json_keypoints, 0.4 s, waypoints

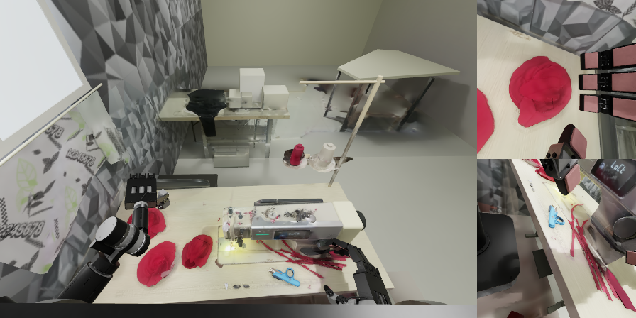R 313 -303 122, 61 77 19, 67 -38 -64, 106, tips -33 87 165, 54 195 213, 50 220 187, 34 245 163. L 625 392 143, 64 -44 -63, -44 -88 17, 42, tips -22 -99 157, -31 -140 156, -36 -161 132, -36 -179 105. Base. Camera 107 0 884, 73 1 -68, 0 -100 -1
{"right": {"points": [239.0, -395.4, 99.7, 270.6, -279.3, 162.3, 355.1, -327.6, 81.8], "thumb": [-33.2, 87.0, 165.0], "index": [54.0, 194.6, 213.1], "middle": [50.2, 219.9, 187.5], "ring": [33.8, 245.4, 163.0]}, "left": {"points": [547.9, 444.6, 219.1, 611.0, 364.5, 148.6, 638.1, 419.1, 138.0], "thumb": [-21.9, -98.7, 157.0], "index": [-30.6, -139.5, 155.9], "middle": [-36.3, -161.0, 132.3], "ring": [-35.7, -179.3, 105.3]}, "base": [0.0, 0.0, 0.000]}

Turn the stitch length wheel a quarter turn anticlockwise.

{"right": {"points": [239.0, -396.0, 116.3, 270.6, -267.1, 144.0, 355.0, -335.8, 80.1], "index": [54.7, 194.4, 212.9], "ring": [34.3, 245.6, 163.1]}, "left": {"points": [547.5, 444.8, 219.8, 610.7, 365.1, 149.2, 637.6, 419.5, 138.7], "thumb": [-22.8, -98.4, 157.1], "index": [-30.5, -139.6, 156.0], "middle": [-36.2, -161.2, 132.4], "ring": [-35.8, -179.1, 105.1]}}
